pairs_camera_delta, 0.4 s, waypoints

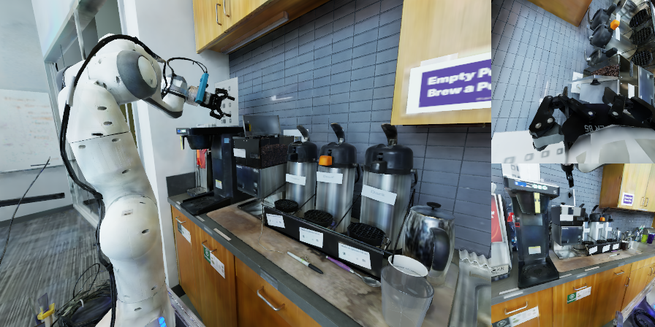R -63 -283 968, 95 23 21, -19 97 -16, 87. Camera 474, -3 -98 -18

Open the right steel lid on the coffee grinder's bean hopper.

position x=-2 y=+0 z=-1 rotation rx=-0.3 ry=-0.1 rz=+0.3
